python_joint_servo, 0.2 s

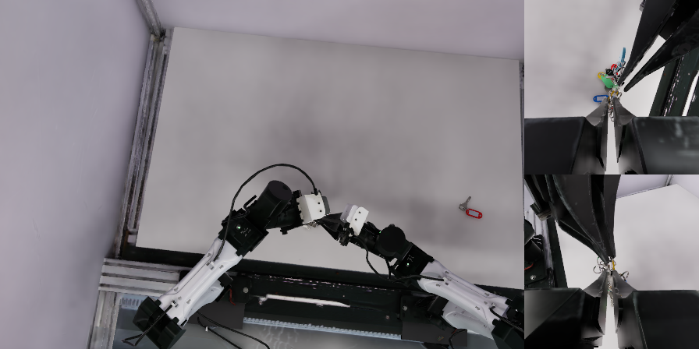R joints 57 73 35 30 -11 -1, 194 50 208, 36 93 -12, 93 -36 -1, 1. L joints -36 60 54 -36 25 24, 203 89 209, 29 -75 -60, -94 -34 -3, 3. Camera 11 173 1369, 23 3 -97, 11 -99 0
right.servo_j([0.989, 1.271, 0.609, 0.532, -0.198, -0.011])
right.gripper.move(0.001)
left.servo_j([-0.629, 1.052, 0.942, -0.628, 0.442, 0.416])
left.gripper.move(0.003)

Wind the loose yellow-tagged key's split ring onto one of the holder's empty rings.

right.servo_j([0.993, 1.270, 0.603, 0.523, -0.175, -0.011])
right.gripper.move(0.000)
left.gripper.move(0.000)
